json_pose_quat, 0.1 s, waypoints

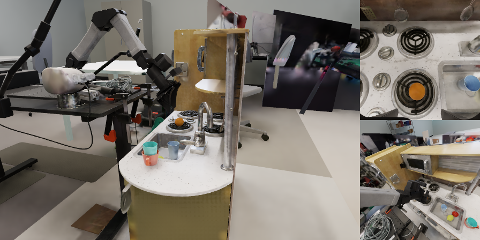R 519 14 102, 65 1 -76, 3 -100 1, 74. Camera 884 -943 389, -30 90 -32, 95 32 0
{"arm": {"position": [0.519, 0.014, 0.102], "rotation": [0.001, -0.937, -0.016, -0.348], "gripper": 0.074}}

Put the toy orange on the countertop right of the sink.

{"arm": {"position": [0.511, 0.017, 0.087], "rotation": [0.003, -0.942, -0.017, -0.335]}}
